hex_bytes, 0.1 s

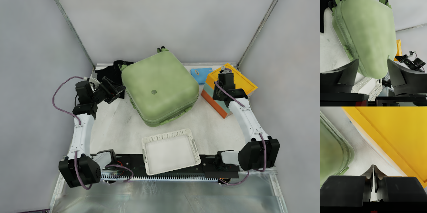R 299 762 500, 13 73 67, 98 -2 -17, 0. L -234 689 491, 48 37 80, 58 -81 2, 78. Camera 956, -3 87 49, 100 3 0

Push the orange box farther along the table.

83A7B584A80C7FD7FBFFF83F7E582180C8207B10F1
